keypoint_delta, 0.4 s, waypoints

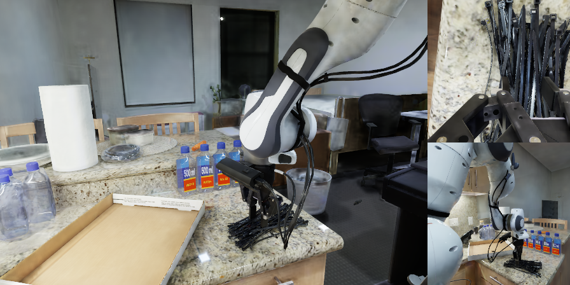R 114 383 654, -2 100 2, -57 -3 82, 42. Camera 422, -1 24 97, 100 2 0

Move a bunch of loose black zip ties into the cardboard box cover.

R495504504504499496499500503
